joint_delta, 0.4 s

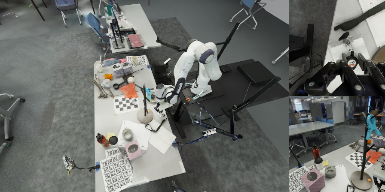R joints 3 26 9 -136 23 160 72, 475 123 76, -6 20 -98, 99 14 -3, 31. Camera 811 676 1298, -15 -53 -83, -96 28 0

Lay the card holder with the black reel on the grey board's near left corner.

R458456481440529537488469
